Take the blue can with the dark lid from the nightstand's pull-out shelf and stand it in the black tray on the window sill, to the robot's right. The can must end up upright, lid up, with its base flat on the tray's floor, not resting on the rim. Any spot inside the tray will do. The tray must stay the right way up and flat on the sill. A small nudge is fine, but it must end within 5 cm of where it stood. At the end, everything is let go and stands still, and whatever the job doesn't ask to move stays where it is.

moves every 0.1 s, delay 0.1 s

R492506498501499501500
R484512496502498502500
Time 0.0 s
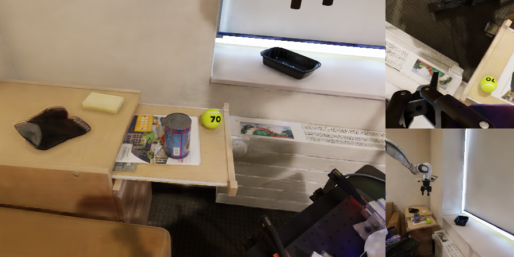C540 R566538394509599487409503459086e597441292

R472520493503496503500
R463527490504495504500
R468523490504497503500
R468524490504497503500
R466525490504498504500
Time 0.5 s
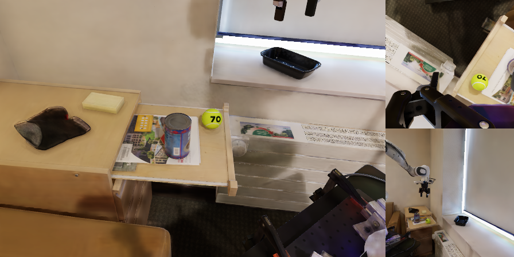C540 R557545392508599491412503453086e596441292

R463527489504498504500
R460530488504498504500
R459531488504497504500
R459532488505497505500
R460532489505497505500
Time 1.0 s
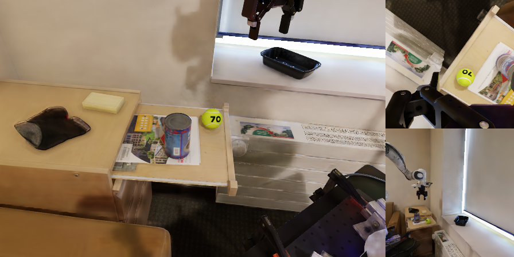C540 R544554389504600496414502448086e593441294

R461532488505497505500
R461531489504497505500
R461532489504497505500
R461533489504497505500
R462533490504497504500
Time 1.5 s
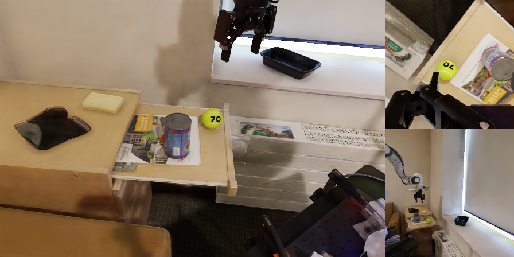C540 R529566386499600502418500443086e588442298

R462534490504497504500
R462534491504497504500
R463535491504497505500
R464536492504497505500
R466536492504497504500
